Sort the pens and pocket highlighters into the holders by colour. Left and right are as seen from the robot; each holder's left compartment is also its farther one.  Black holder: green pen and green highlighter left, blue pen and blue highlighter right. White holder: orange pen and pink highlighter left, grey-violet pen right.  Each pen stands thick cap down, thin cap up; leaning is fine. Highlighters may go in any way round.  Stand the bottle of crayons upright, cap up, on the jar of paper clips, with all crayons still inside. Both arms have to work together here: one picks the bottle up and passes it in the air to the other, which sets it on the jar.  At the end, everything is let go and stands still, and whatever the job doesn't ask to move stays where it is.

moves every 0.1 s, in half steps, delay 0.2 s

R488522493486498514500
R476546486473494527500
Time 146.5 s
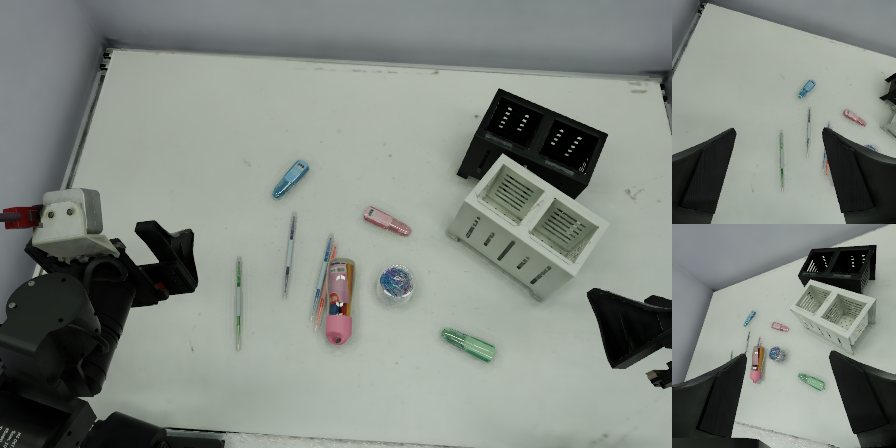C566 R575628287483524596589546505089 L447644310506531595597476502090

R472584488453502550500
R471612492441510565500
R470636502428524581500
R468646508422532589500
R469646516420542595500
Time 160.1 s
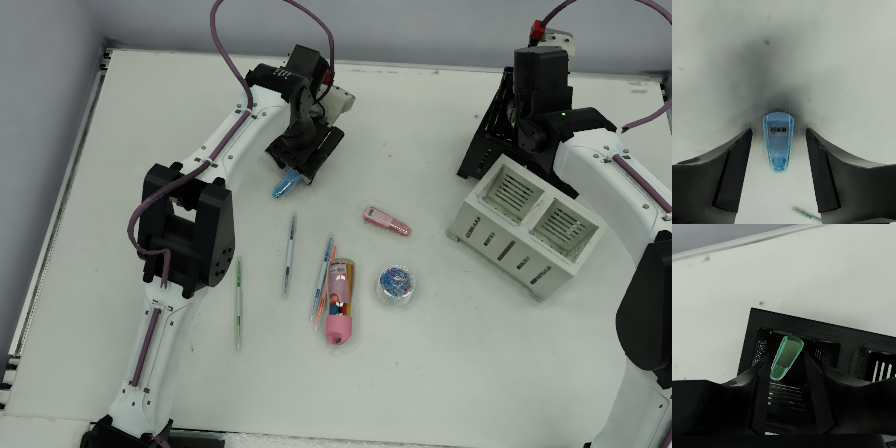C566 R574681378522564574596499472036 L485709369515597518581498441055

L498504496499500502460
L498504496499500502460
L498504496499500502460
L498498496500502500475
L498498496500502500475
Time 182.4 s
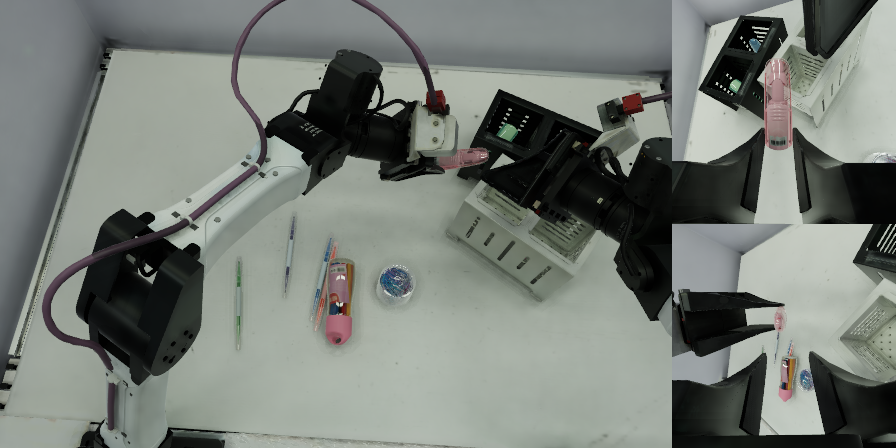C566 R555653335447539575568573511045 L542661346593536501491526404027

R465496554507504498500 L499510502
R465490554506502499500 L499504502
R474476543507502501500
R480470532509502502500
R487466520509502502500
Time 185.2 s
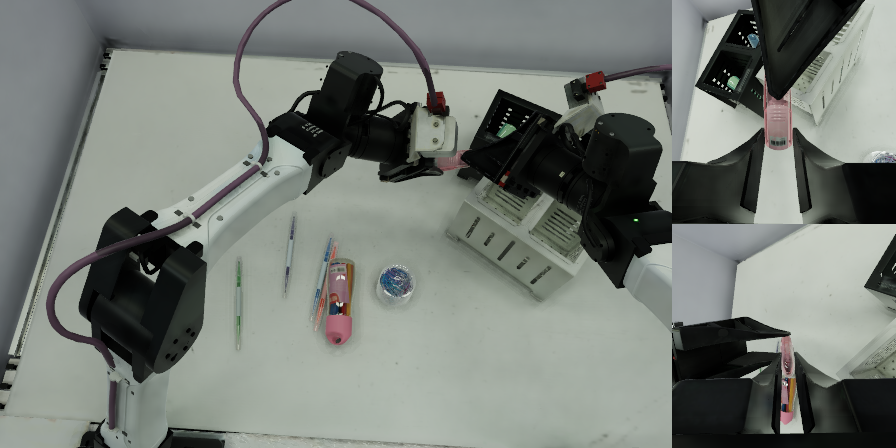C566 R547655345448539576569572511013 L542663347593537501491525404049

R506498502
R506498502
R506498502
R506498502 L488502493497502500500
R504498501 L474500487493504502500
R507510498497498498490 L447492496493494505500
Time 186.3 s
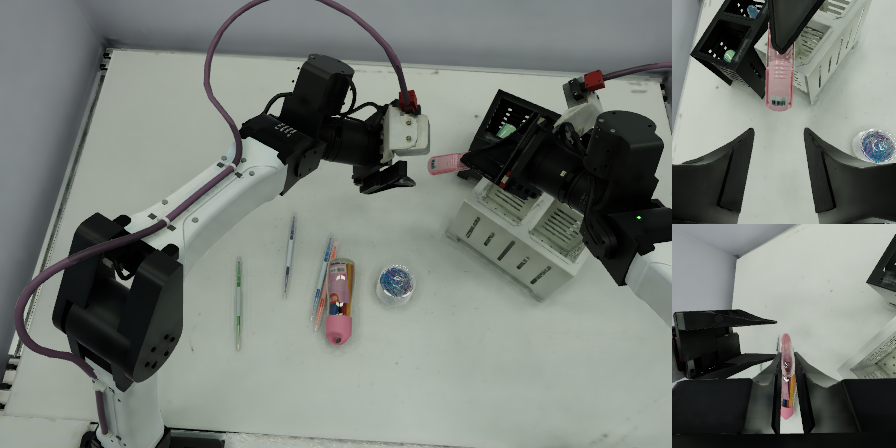C566 R549655345448542574571570510013 L526664346590543510502520402051

R553526494472476432490 L320480450474402517500
R557504486475468422490 L314490445470394515500
R560502469473456412490 L311498442470392509500
R563512453470446405490 L311502440472392506500
R560536443464436403490 L315504438473396502500
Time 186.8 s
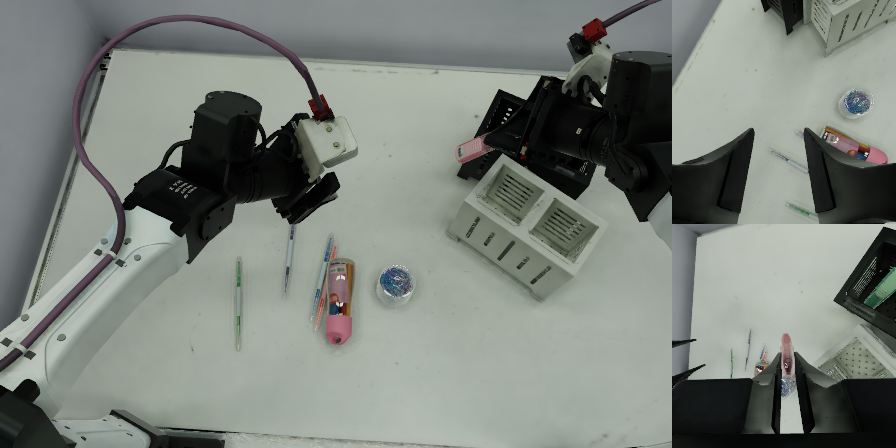C566 R557647350457561567588544516013 L493656335570553548550513414051

R553550440463428405490 L320504434477402500500
R539562441462430416490 L330502432477414497500
R533564445465434429490 L339504429478426493500
R525558456471448446490 L350500432479438491500
R516546470479460463490 L358500431480446487500
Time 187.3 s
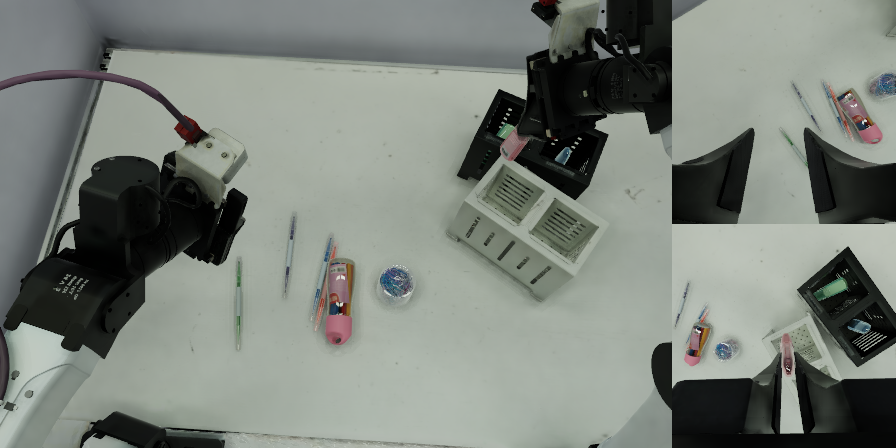C566 R563644347472583549589503546013 L460652322536556574588505453051

R509536482486474476490 L363494438484452488500
R503530492491482485490 L368486444488454486500
R502528494493488489490 L385474458495462491500
R501528496492492491490 L401460470502470494500
R501528496491494493490 L430464485506480499500
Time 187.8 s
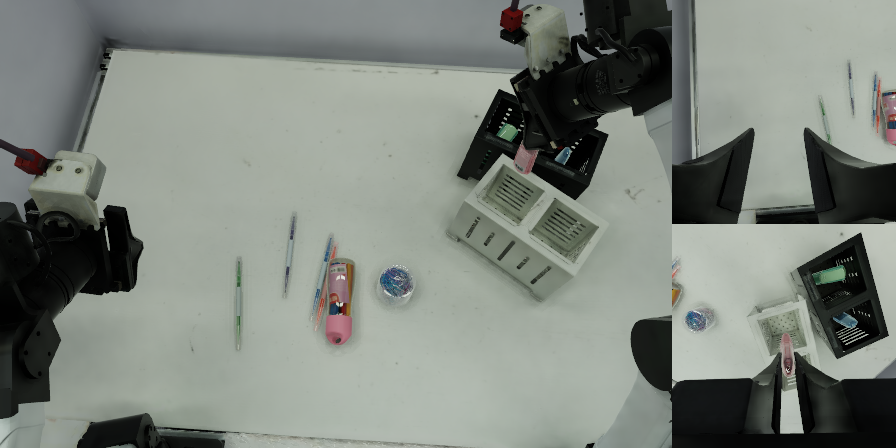C566 R565646345475587542581495559013 L428650310506560580600497494051

R499528494491494493490 L448470495505486504500
R499528494491494493490 L475480503
R499528494491494493490 L489480507
R501528496491496493490 L494482508
R501524496492496494490 L497482508
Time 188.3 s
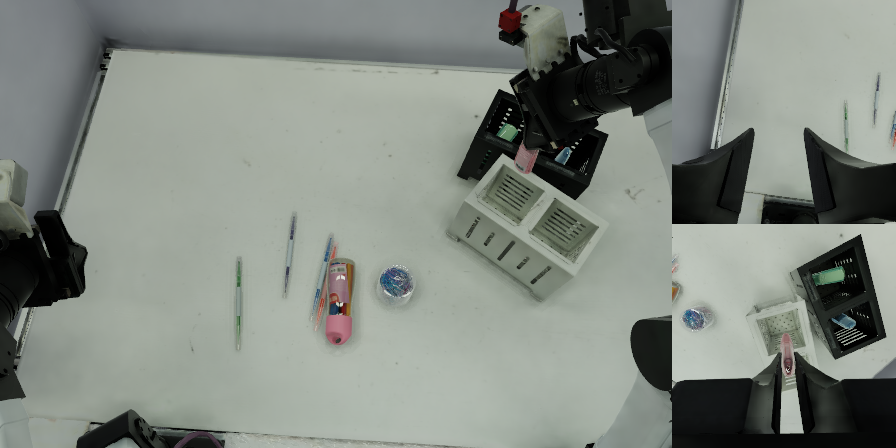C566 R565647345476588541580494560013 L418647307496558581600498507051

R502516494495498496490 L497482508
R502506494 L497482508
R501504496 L497484508
L498492503
R500496497
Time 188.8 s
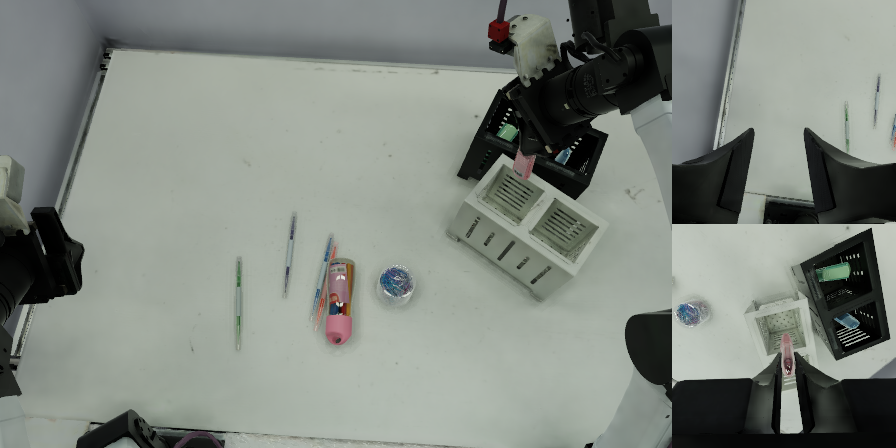C566 R565650345477590537579494562013 L417645308496557582600499506051

R500496497
R500494500
R500492500
R500490500
R500490500
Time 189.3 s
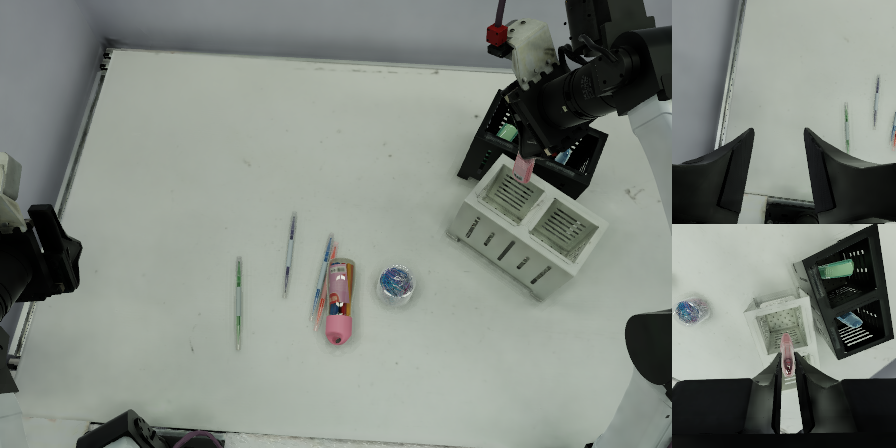C566 R565651344478590536579495562013 L417645308496557582600498506051

R500490500
R495494529516500505490
R490498558529500508490
R493540551526500505490
R497574539519500505490
R505602519510500503490
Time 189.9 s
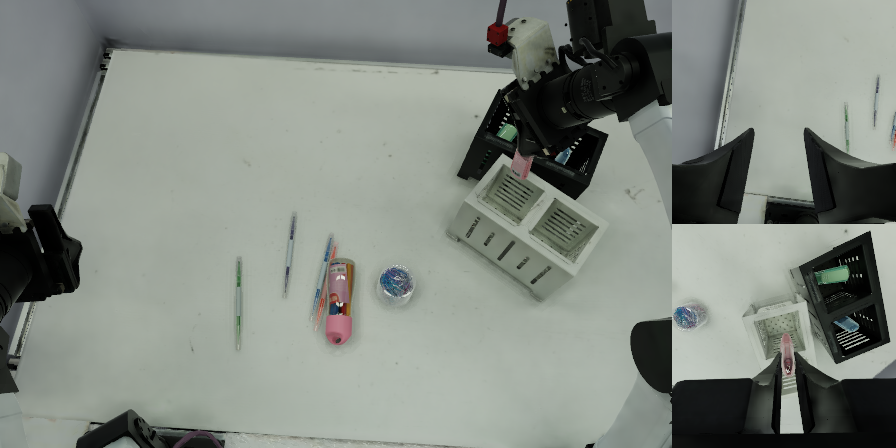C566 R565653347476588542579492561013 L417645308496558582600498506051

R507610513506500502490
R508594516508500503490
R506576518508500503490
R506554518508500503490
R509544512506500502490
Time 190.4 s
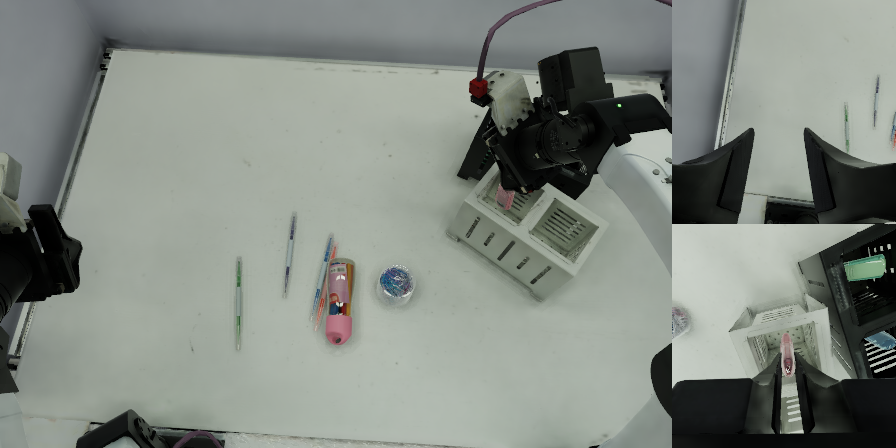C566 R565676343477590538578494562013 L417645308496558582600498506051

R509532505503500502490
R510526497499500502490
R508512499
R507504501
R506502502500502503514
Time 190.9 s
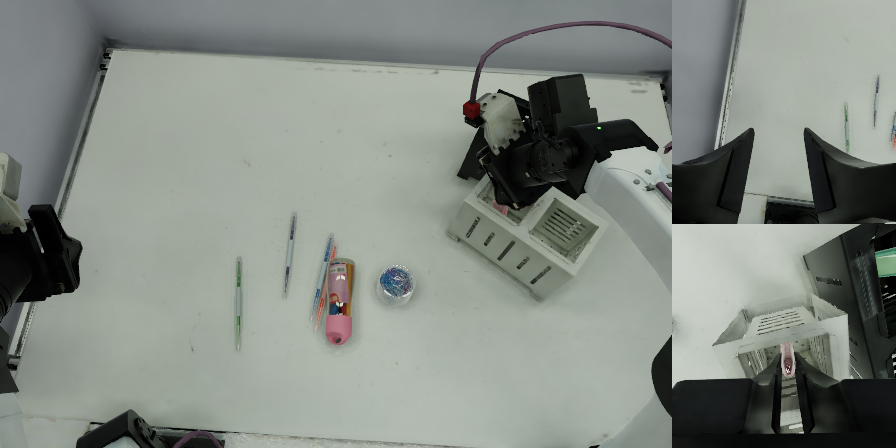C566 R566683342478590537578494562013 L417645308496558582600498506051

R506502502500502503512
R505500504500502503511
R506502502
R504502501
hold
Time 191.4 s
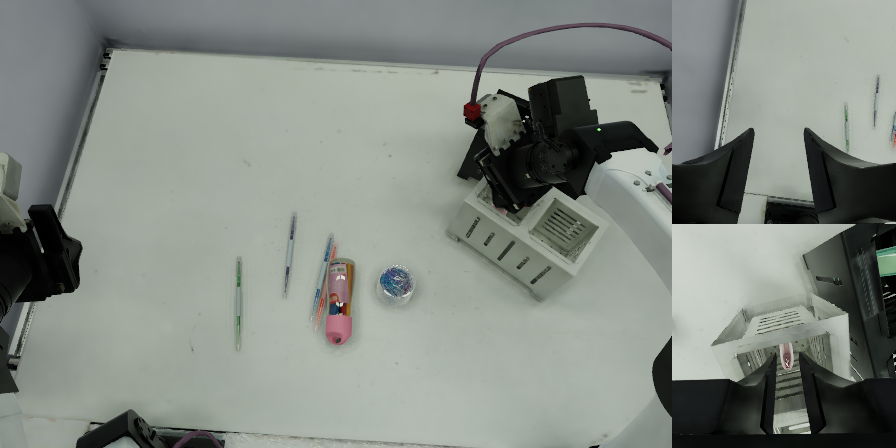C566 R566683343478590538578493562024 L417645308496558582600498506051

hold
hold
hold
hold
hold
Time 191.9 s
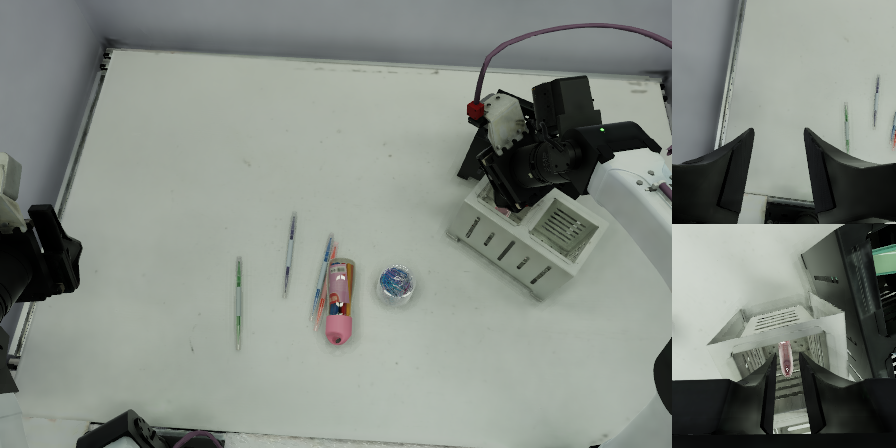C566 R567684343477590538579494562024 L417645308496557582600498506051

R503496480488500499500
R507492459480500497500
R504464460481500495500
R502430471487498494500
R490400497501490493500
R480388509510482487500
R448418502516462480500
